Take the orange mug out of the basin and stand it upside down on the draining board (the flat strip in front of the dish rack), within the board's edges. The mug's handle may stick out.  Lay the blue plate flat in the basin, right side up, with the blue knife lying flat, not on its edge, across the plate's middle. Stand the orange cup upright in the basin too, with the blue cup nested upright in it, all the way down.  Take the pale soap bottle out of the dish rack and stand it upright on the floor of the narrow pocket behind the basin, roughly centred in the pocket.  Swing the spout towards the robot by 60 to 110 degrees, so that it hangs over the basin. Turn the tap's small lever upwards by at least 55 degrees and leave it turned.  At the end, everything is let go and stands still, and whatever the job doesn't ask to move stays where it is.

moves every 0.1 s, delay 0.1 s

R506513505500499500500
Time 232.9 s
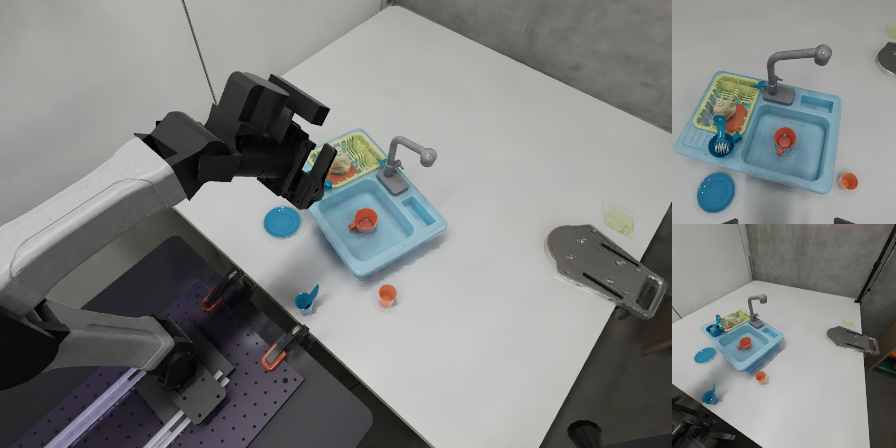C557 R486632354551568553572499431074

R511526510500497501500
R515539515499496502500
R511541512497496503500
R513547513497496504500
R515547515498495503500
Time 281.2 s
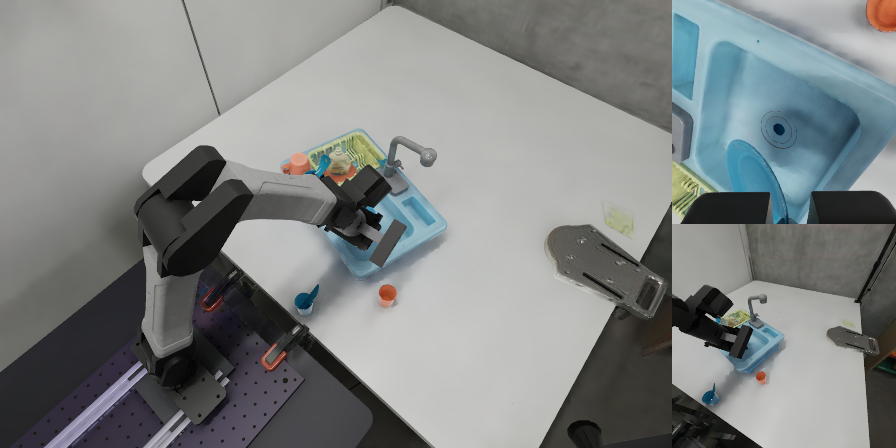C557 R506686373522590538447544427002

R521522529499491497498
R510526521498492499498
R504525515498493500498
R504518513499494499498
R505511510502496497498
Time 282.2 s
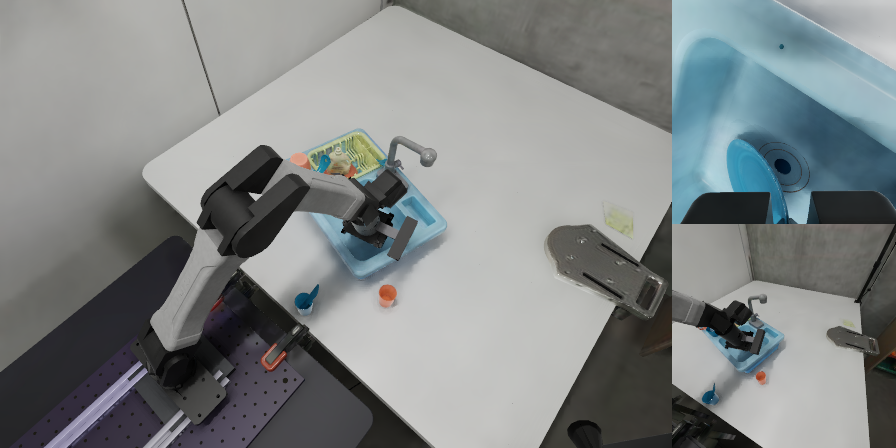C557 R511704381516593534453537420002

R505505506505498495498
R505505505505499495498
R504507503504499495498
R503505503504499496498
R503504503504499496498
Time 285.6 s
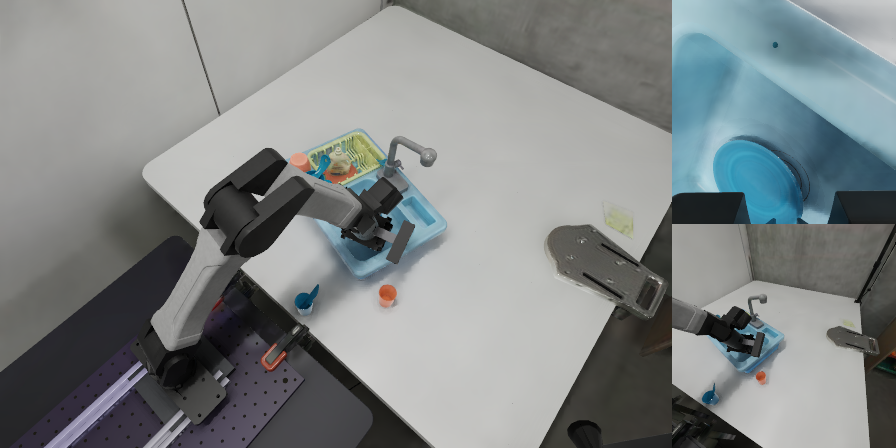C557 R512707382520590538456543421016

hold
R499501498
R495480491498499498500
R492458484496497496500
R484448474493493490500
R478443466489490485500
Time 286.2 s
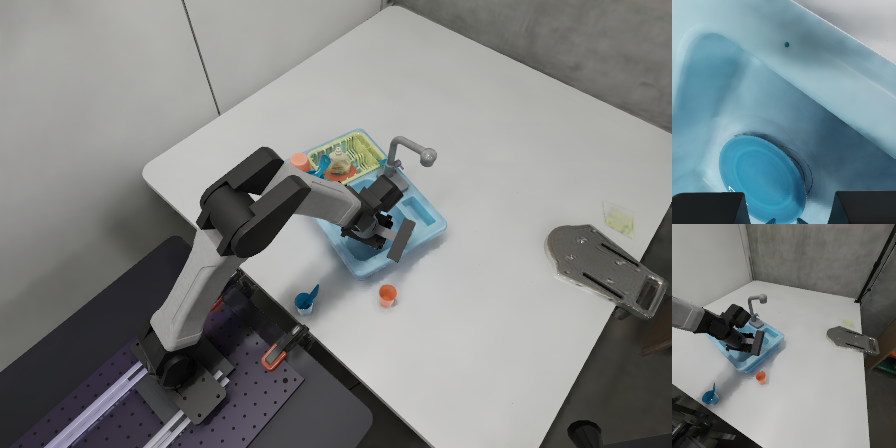C557 R511703381520590538458543420016

R475450460487487482500
R471461456483486482500
R469472452481485483500
R469476449480485483500
R473482449481486481500
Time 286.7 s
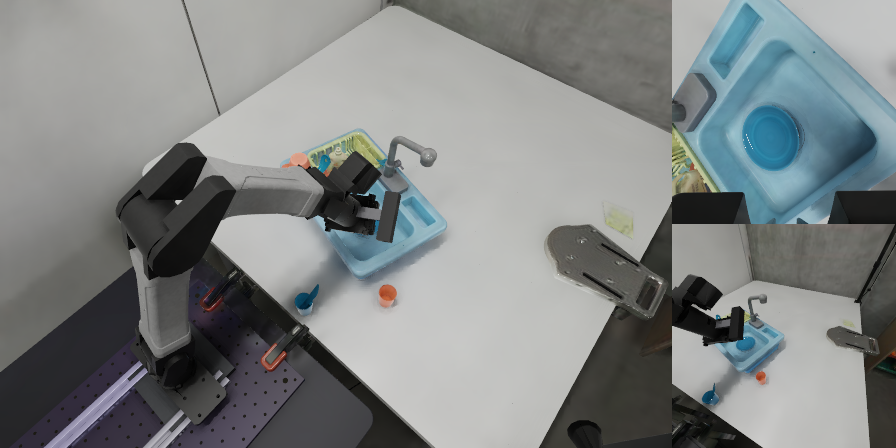C557 R503682371535587535482543411016

R477486451483487480500
R478496453483487479506
R482502456484487477506
R485510460486487476510
R488514462487487475505
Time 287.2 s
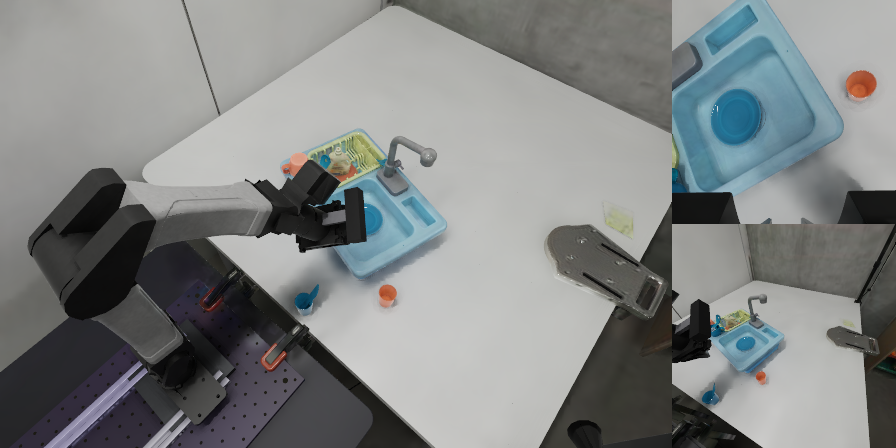C557 R491680354547584528507528404023

R497509474491491480500
R500510478492492481505
R502510482493493481505
R497513479493493482500
R497511481494494485500
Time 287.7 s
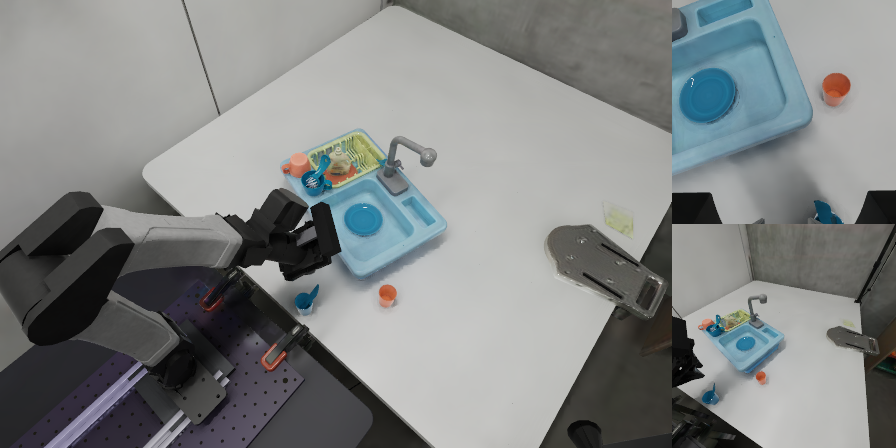C557 R485689344557578526525514404034

R501506485496495486506
R504501489498496486506
R503500491499497487500
R502500491499498489500
R502499492499498490500
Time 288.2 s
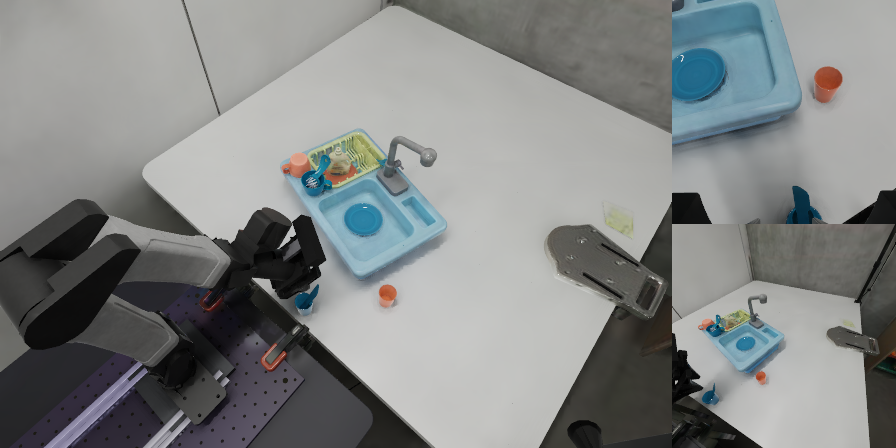C557 R483694339562574526533506406040

R501499492499498491500
R500500491499498492500
R499501490498499492500
R500500491498499493500
R501498493499500494500
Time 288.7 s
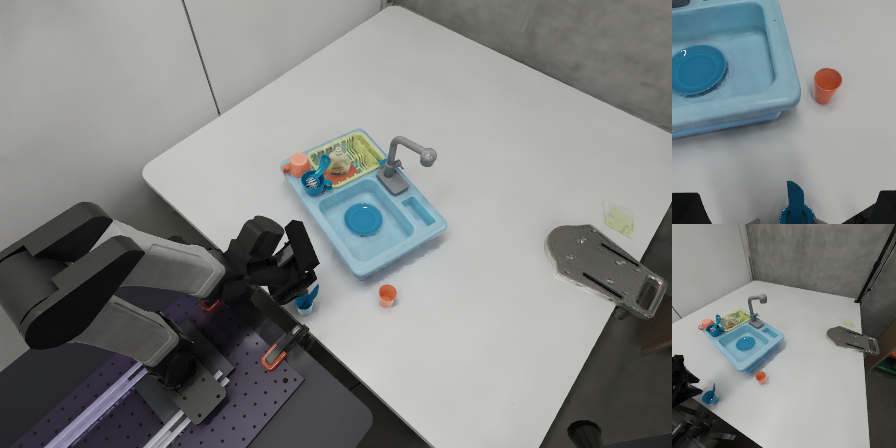C557 R482696337565571528537503407040

R502497494499501495500
R502498493499501495500
R501499492499501496500
R500499492498501497500
R500499494499502497500
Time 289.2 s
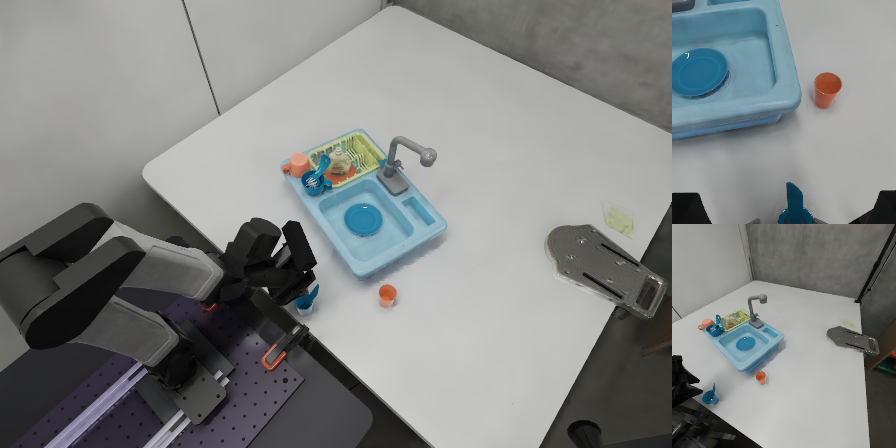C557 R482696337566569529538502407040

R501497497
R500499498
hold
hold
hold
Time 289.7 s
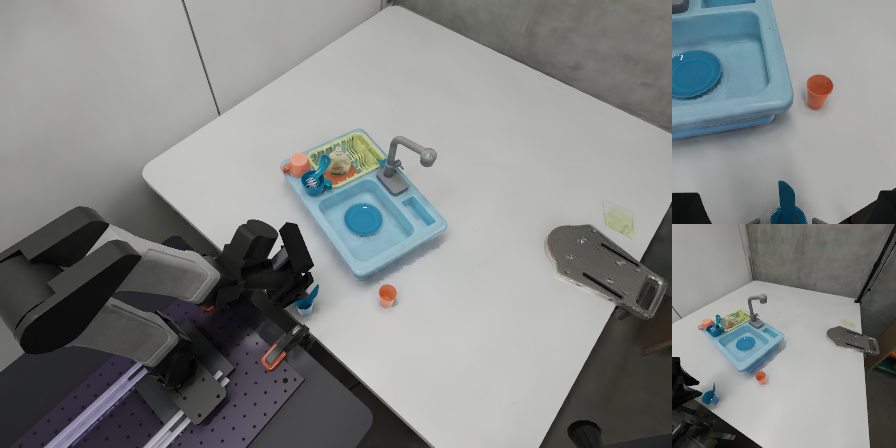C557 R482696335569567527536500407040

hold
R506506500502492501500
R512512499504485501500
R517517505505485500500
R514519514505487499500
R513513524506488497500
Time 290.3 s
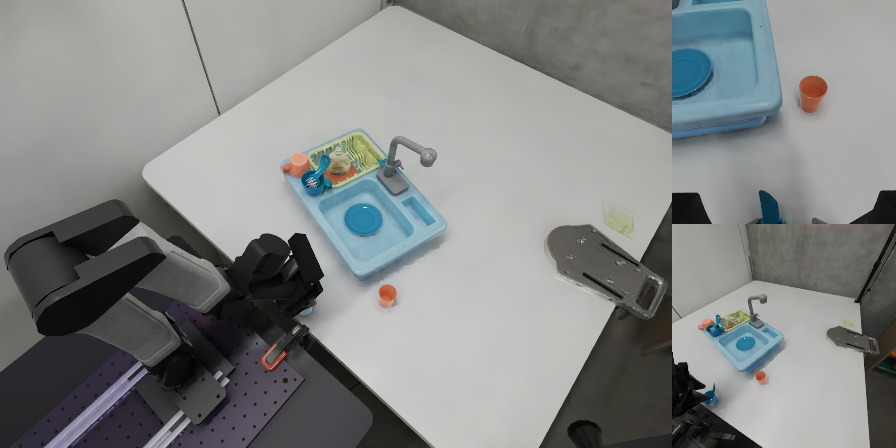C557 R486700332567567530540501408040

R513505524507491495500
R512502519506494496500
R509502515505495498500
R506505511503496500500
R503508510501496502500
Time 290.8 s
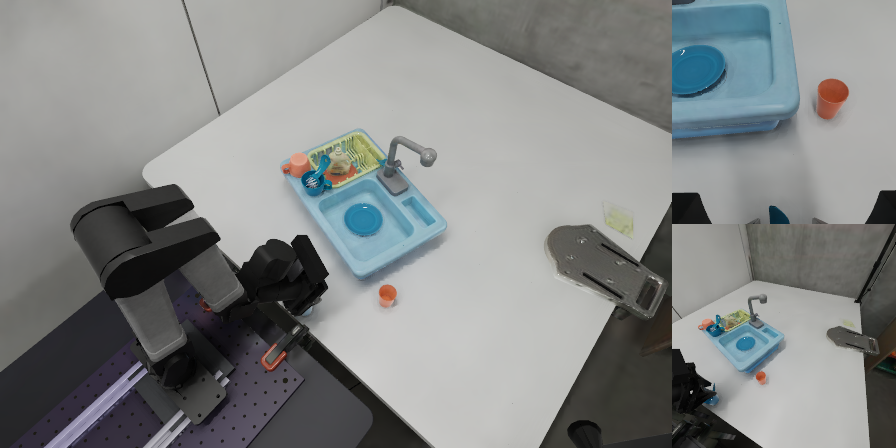C557 R488704336567565537546503411040

R503508508501497502500
R502507508501497502500
R501506507501497502500
R501506506501497503500
R501506506501497503500
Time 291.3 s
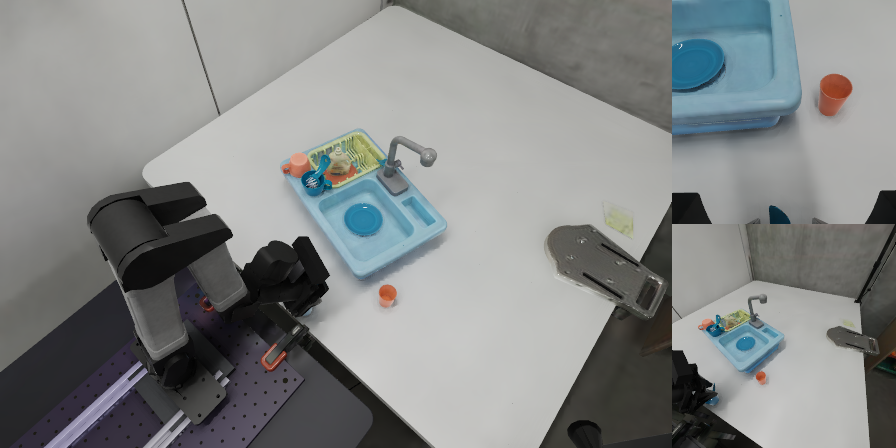C557 R488706336566566536546503411040

R501506506501497503500
R501506506501497502500
R501505506501497502500
R501504506501497502500
R501503506501497502500
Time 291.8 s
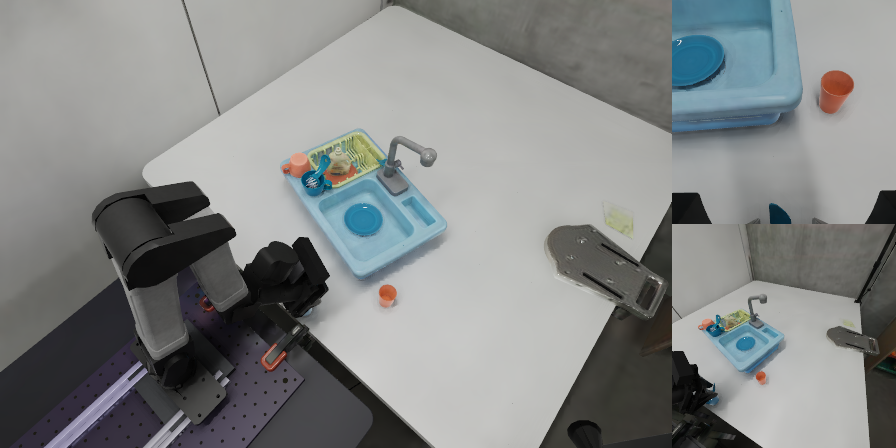C557 R488707336566566536546503411040

R501503506501497502500
R501503506501497502495
R501503505501497502495
R501503503500498502490
R500502500500499501490
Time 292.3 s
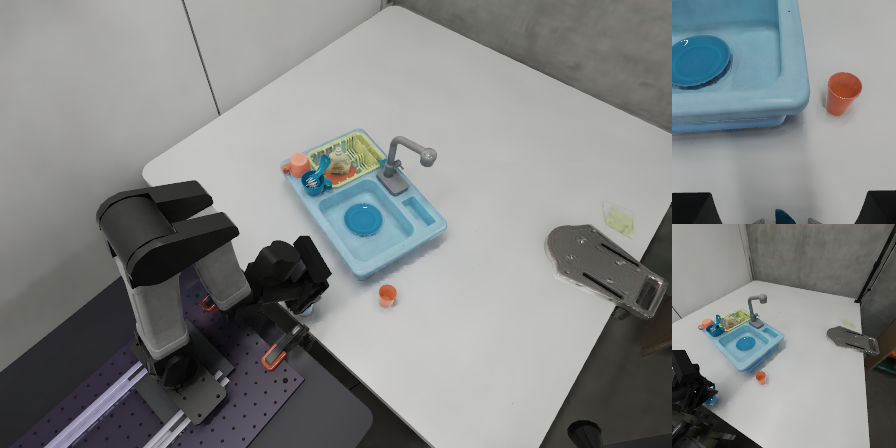C557 R488707337564566539549504413032

R500502499499500501490
R498502498499500501490
R499502498499501501490
R499502498499501501493
R499502498499501501495
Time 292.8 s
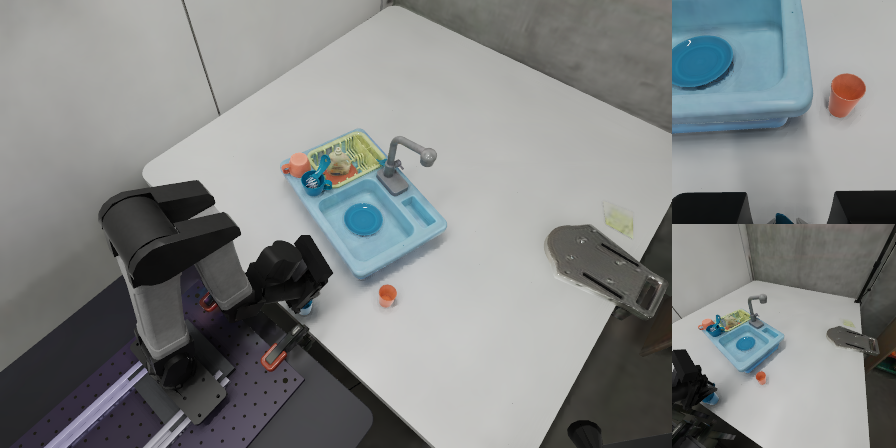C557 R488707338564566539549504413014

R499502498499501501495
R499502498499501501505
R499502498
R499502498
R498502498
R498502498
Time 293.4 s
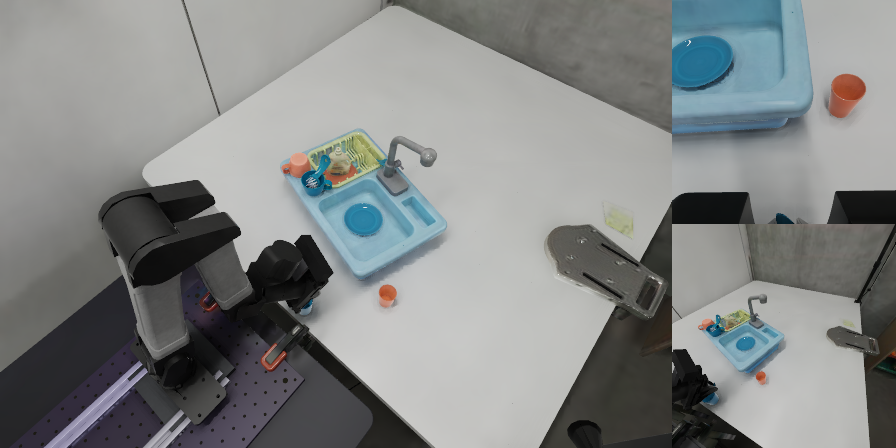C557 R489707338564566539549504413013

R498501498
R498501498
R498501498
R498501499
R498501499
R499501499
R499501499
R499501499
R498501499
R499501499
R499501498
R499501498
R499501498
R498501499
R499501499
R499501499
R499501498
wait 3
R507479505505500494500
R516457511510500488500
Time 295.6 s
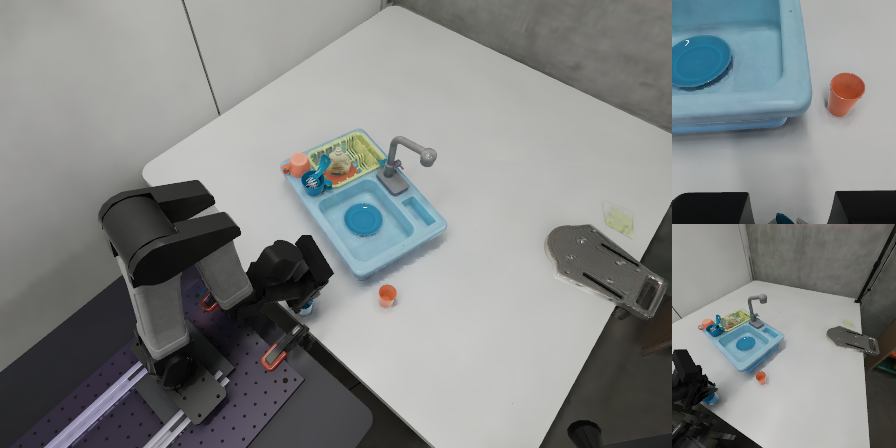C557 R488707338563567539549505413013

R523441518514501483500
R532431524518502480500
R532440526516507486500
R531449528515512494500
R530456531514517501500
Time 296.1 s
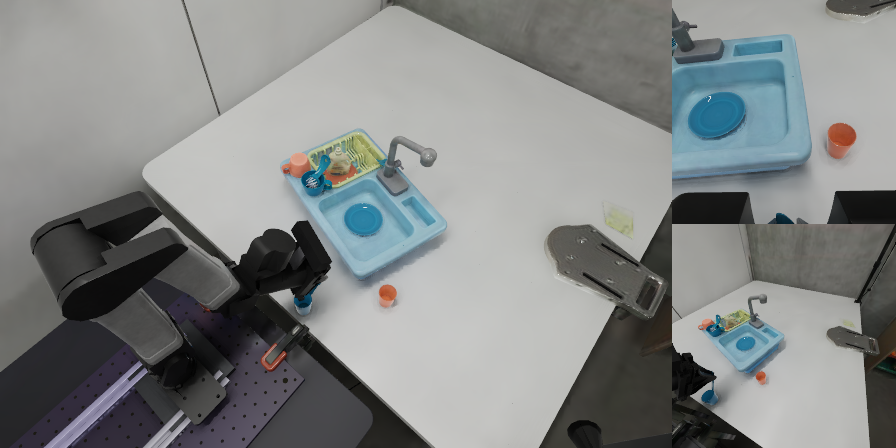C557 R494691342572554544546509412013

R526461531514519506500
R521469527513520511500
R518475523512521514500
R516481520511521516500
R515488520510521516500
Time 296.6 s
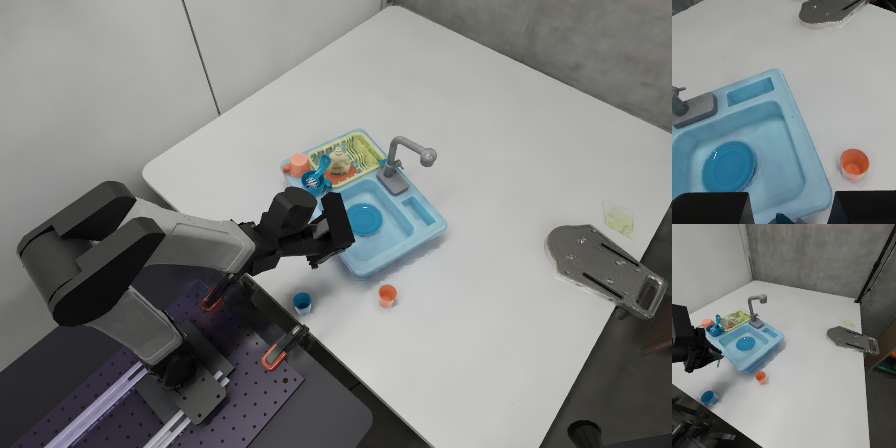C557 R503680353575557534524524406013

R514494520509522517500
R513497521509522517500
R514497524509522517500
R516497527510522515500
R517501529510522515500
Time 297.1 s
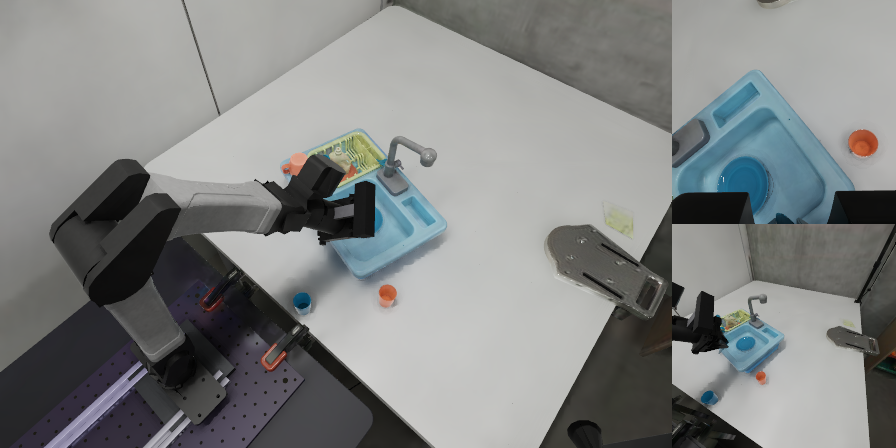C557 R509677360567571520492533406013

R516506530510522515500
R517512531509522515500
R518516533509523515500
R516520537510521516500
R514523540512520517500
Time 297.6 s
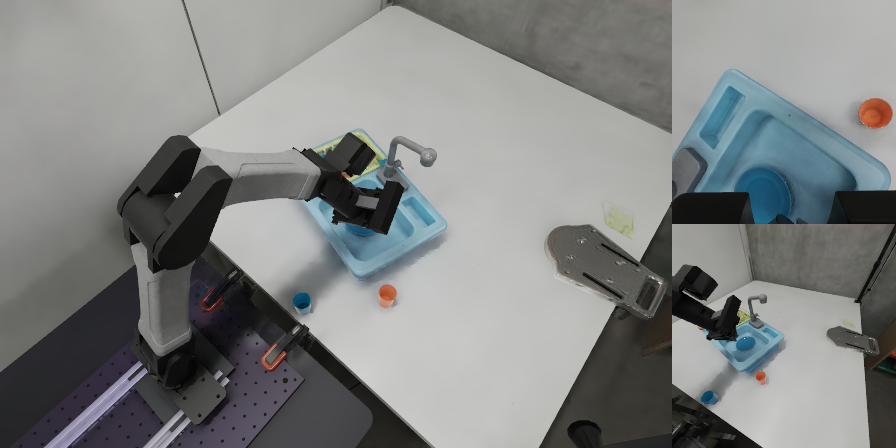C557 R515681369554584507459533415013

R513525541512520517500
R512525540512519516500
R509518533511514512500
R508515528510512509500
R509513526509510507500
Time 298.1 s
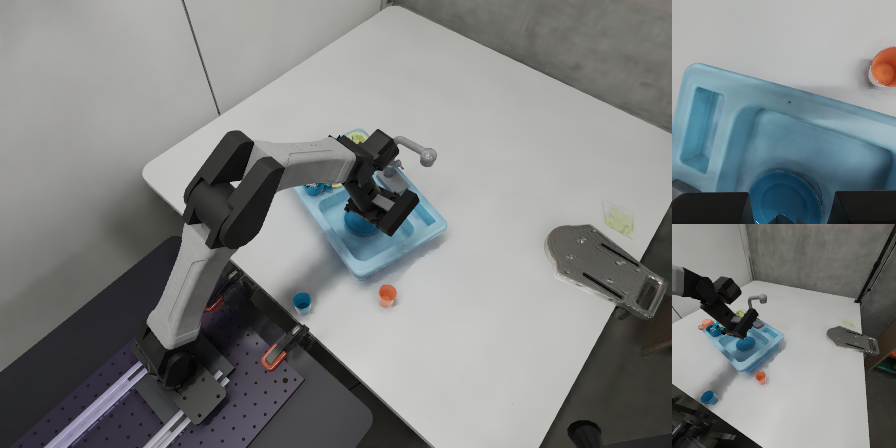C557 R520692378539592500435527429013

R513512527509509505500
R512513525508508504500
R510511522507506503500
R509508520507504502500
R508507518507503501500
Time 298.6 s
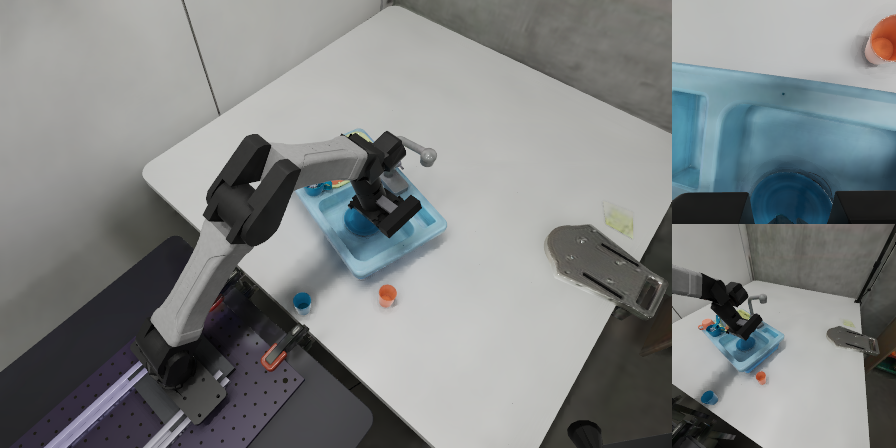C557 R522696382532595497426523437013

R508507518507502500500
R508509518507501500500
R508510518507501500500
R508509517507500500500
R508505518507500499500
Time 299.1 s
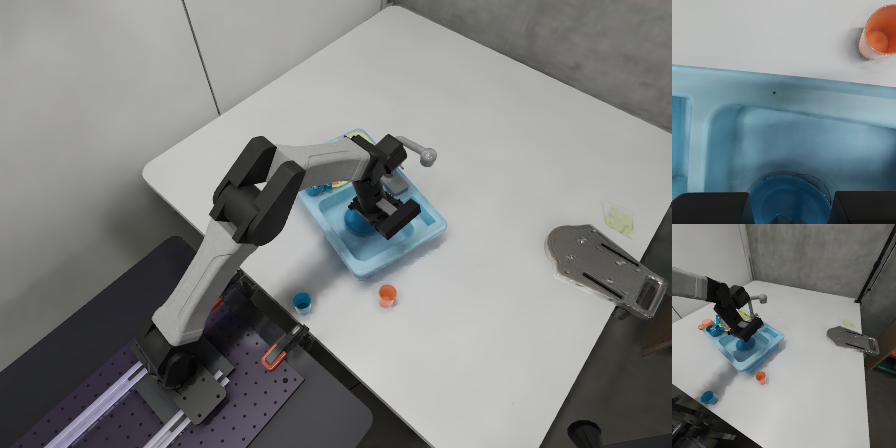C557 R521700382528596494423519439013

R509502518508500498500
R510501519508500498500
R510501519508500498500
R510500519508499498500
R509501517507499498500
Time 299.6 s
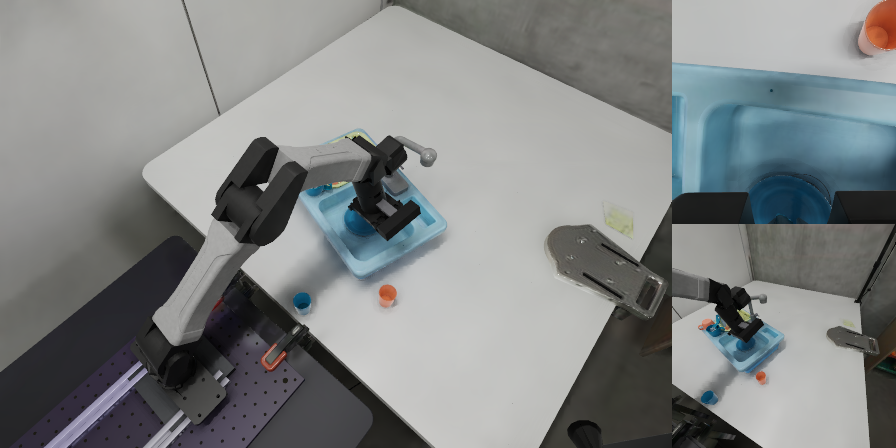C557 R521700383527596495423519440013

R508500513506499497500
R508498512505500496500
R508497509504500496500
R506498505502500497500
R503499501
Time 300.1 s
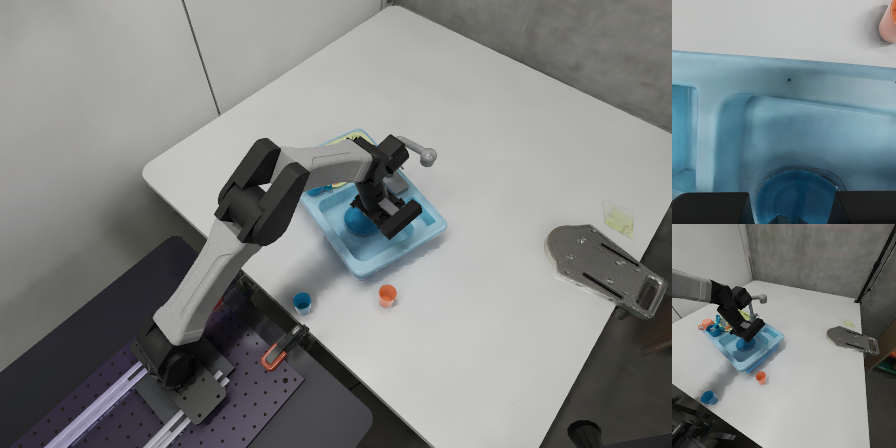C557 R523700386529596500423523440013

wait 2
R499501498
R499501498
R499501498
R499501498
R499501498
R499501498
R498501498
R498501498
R499501498
R499501498
R498501498
R498501499
R500502498
R501503499
R500505498499500502500
R499507499
R498512498498500503500
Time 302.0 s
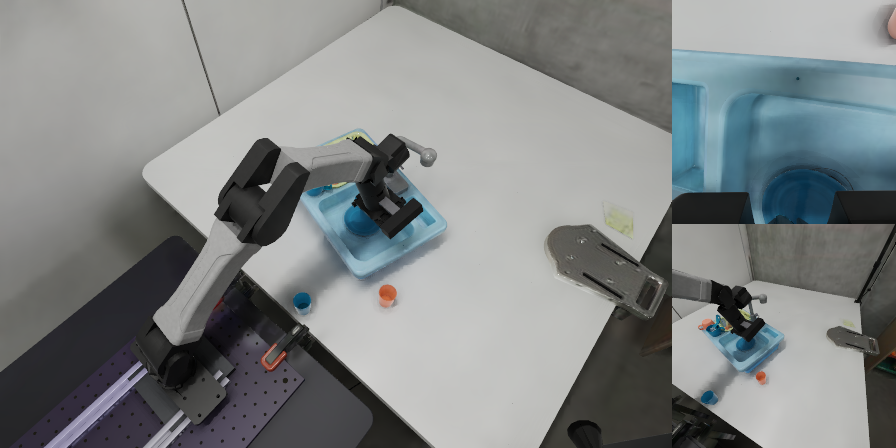C557 R524700387530595501423525441013

R497514498498500503500
R497513498498499503500
R497510499498499502500
R498508500
R498508500499500502500
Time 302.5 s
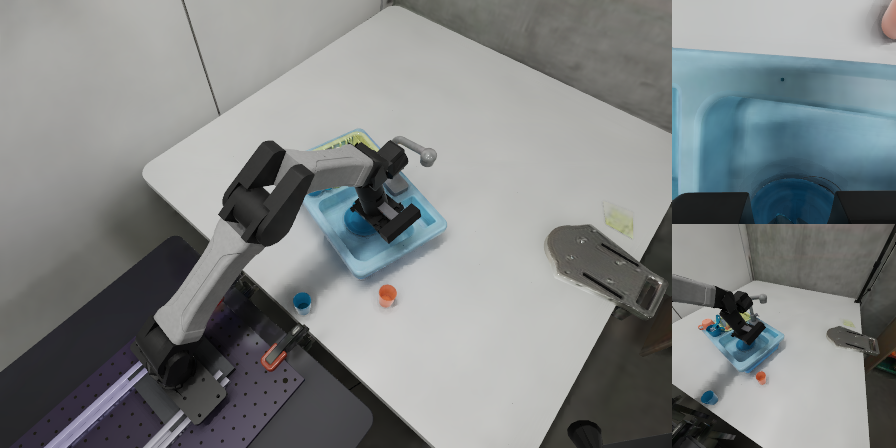C557 R523705386527596499423521440013

R498508499
R498509499498500502500
R498508499
R499507499
R500504500
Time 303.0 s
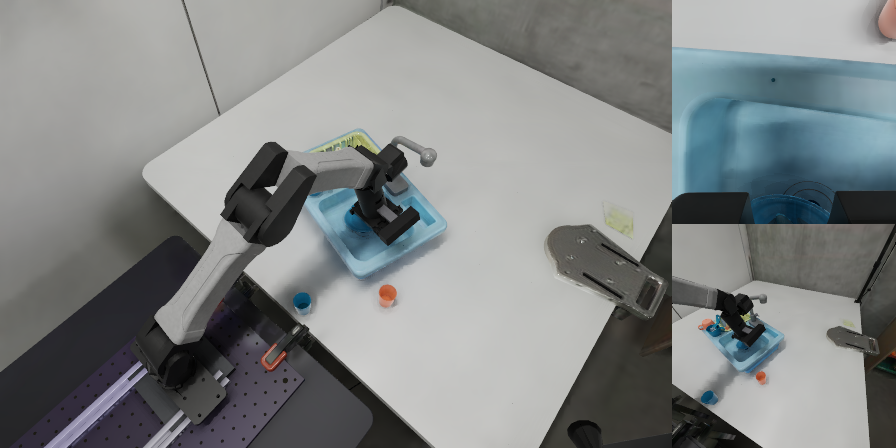C557 R522708385526597498423519440013

R500502500
R500502500
R500502500
hold
hold
hold
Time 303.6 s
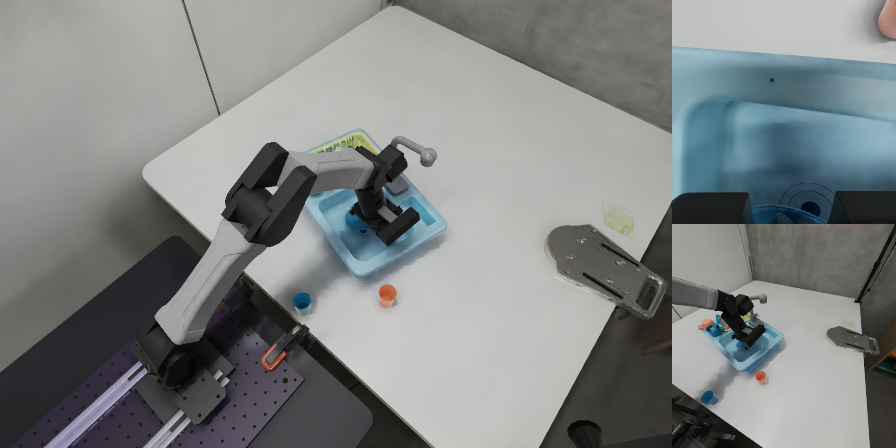C557 R522708385526597498423519440013

hold
hold
hold
R499501499500500501517
R499500499500500501517
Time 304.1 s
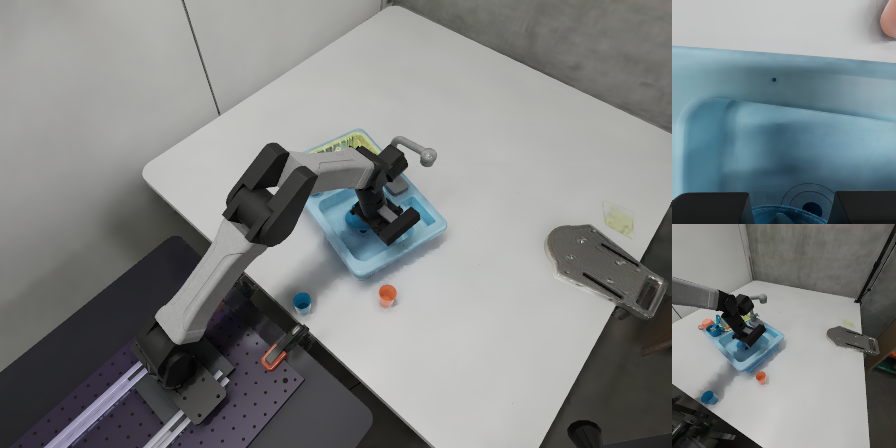C557 R522708385526597497423519440016

R499500500500500501511
R500498501
R501497502
R502497502
R501497502
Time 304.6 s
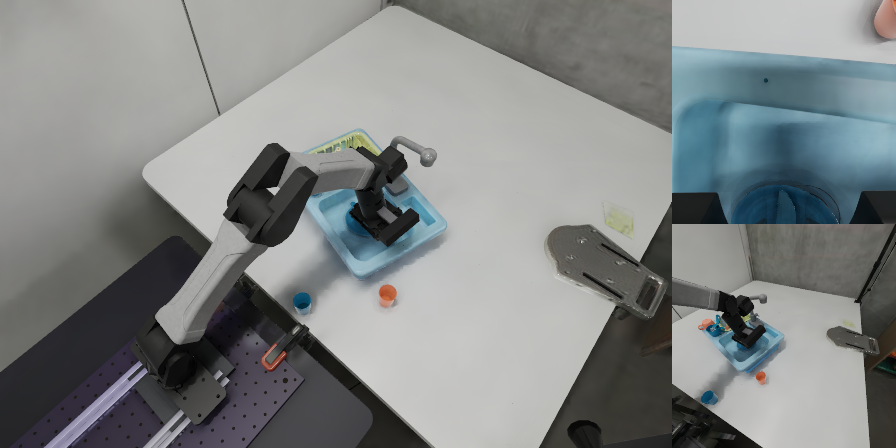C557 R522709384525597496422517439030

R497476499
R493454495499500501500
R492448481498502503500
R495443472498505504500
R498445468499506503500
R499456459498504504505
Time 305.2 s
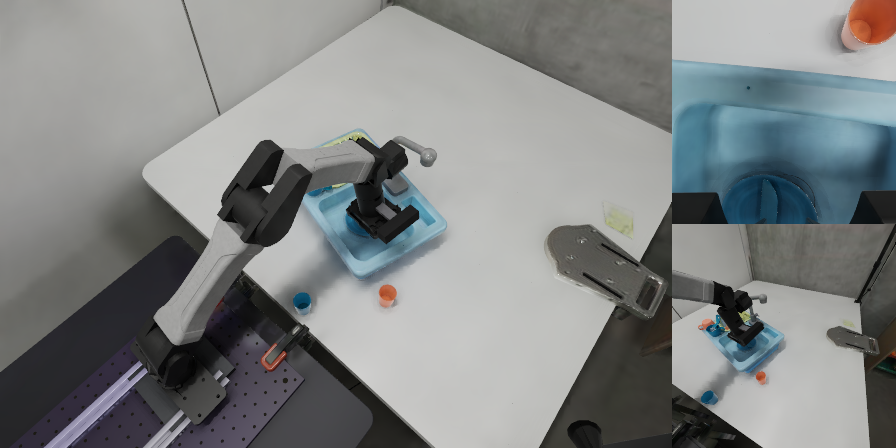C557 R519701380520598492421511440030

R497468452497502505505
R493475452496500506500
R497479453498496504510
R504480456501494502510
R508481460503492500506
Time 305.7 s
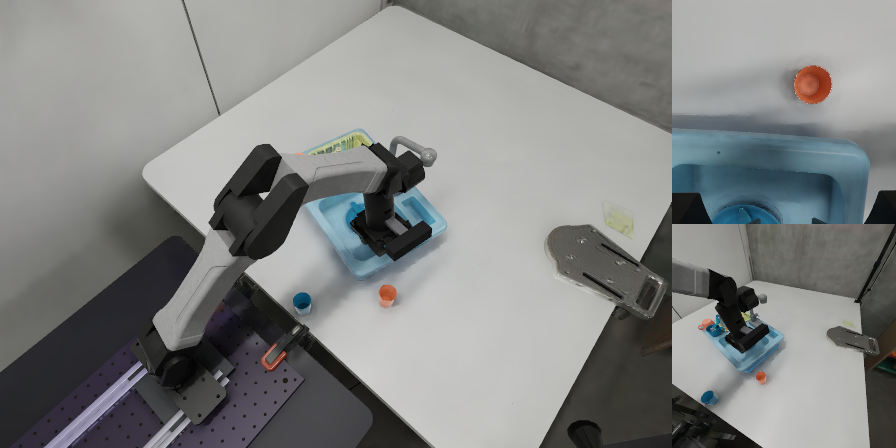C557 R520693363513598486418503443043

R514479462505491498510
R516478463506490496510
R515478475506491494505
R519489480502493491504
R521499485498495490505
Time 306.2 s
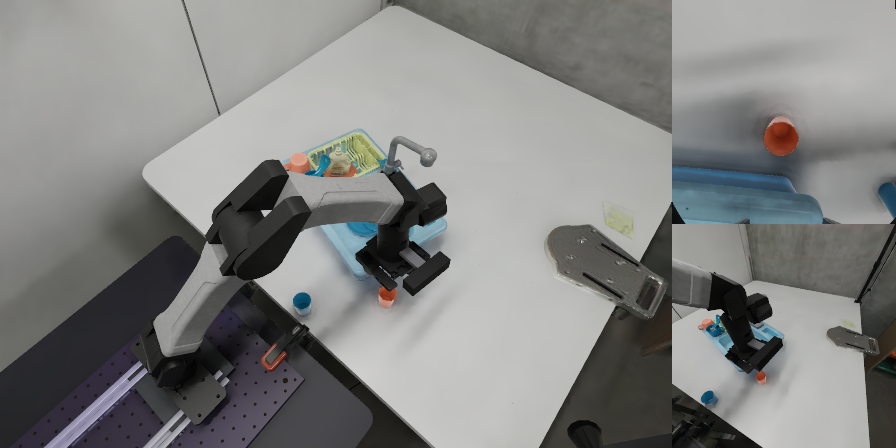C557 R523691346509599488421499438057

R519504486496496490500
R515510489494498491500
R511516491493500492500
R508519493492501494500
R506521494492502495500
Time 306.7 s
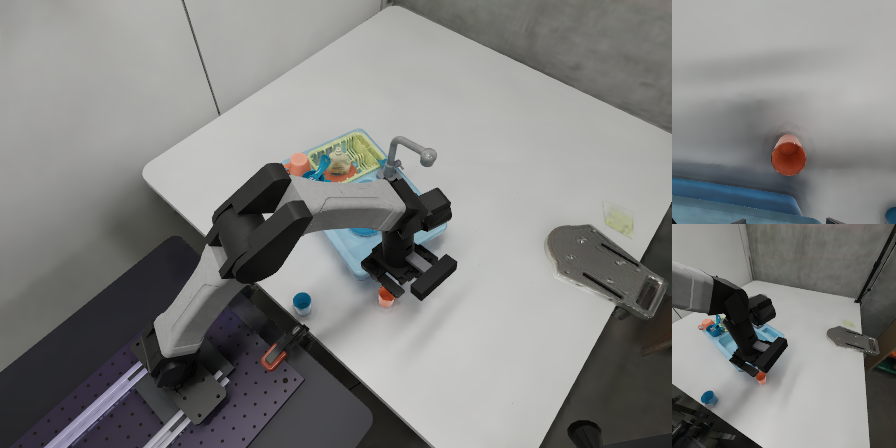C557 R527693343515598485424502436062

R504521494493503496500
R504517497494503496500
R504514498495503495500
R504515498495502495500
R504515498495502496500
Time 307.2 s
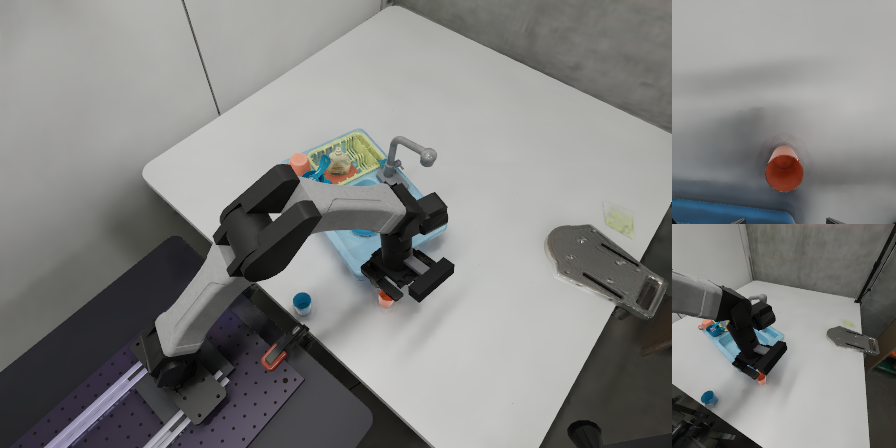C557 R527698342515597480423499437062

R504514497495502496500
R503511497496502496500
R504507497497502496500
R505505498498502496500
R505505498498501496500
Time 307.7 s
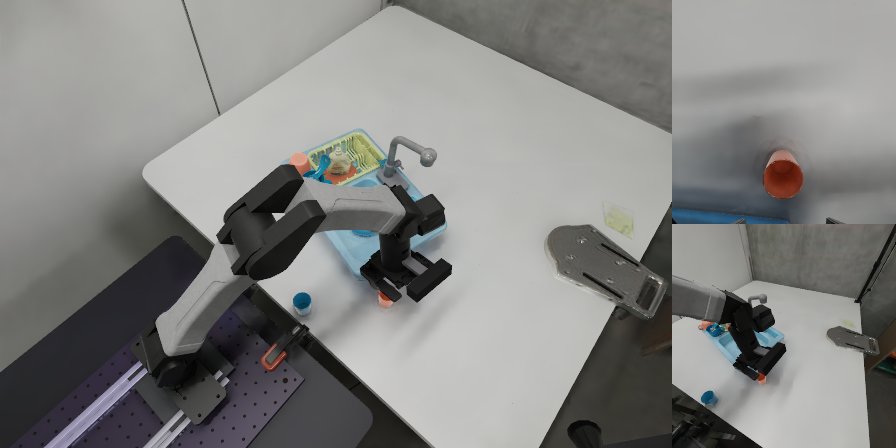C557 R527701342515596477422497437062

R504505498498501496500
R503505498498501497500
R501503499
hold
hold
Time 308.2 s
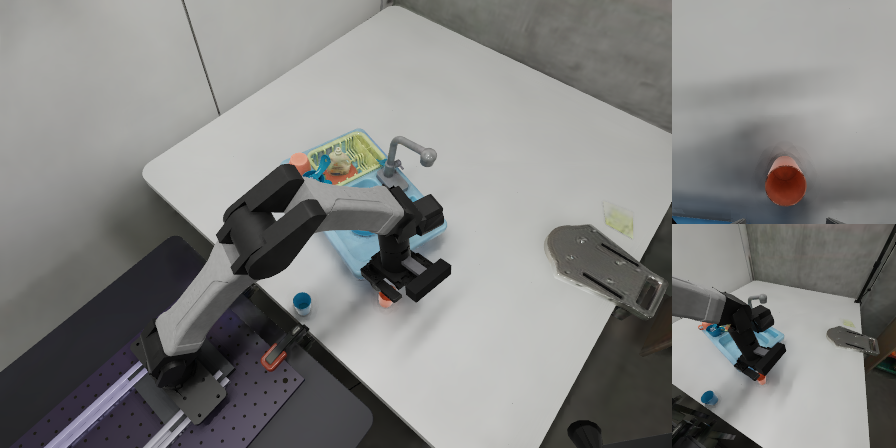C557 R528701342518595475421499438062

hold
hold
R498501499
hold
R501511497
R503519495
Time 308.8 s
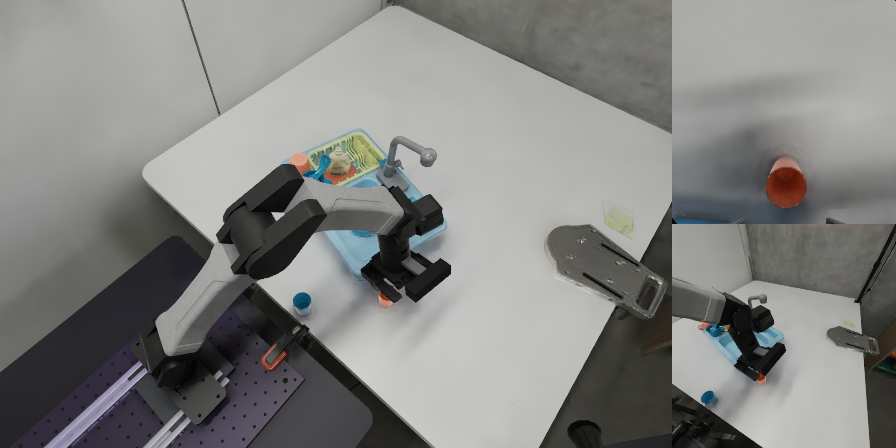C557 R528702342518595475421499438062

R504524493
R504523493
R506517494
R509511494
R509507494
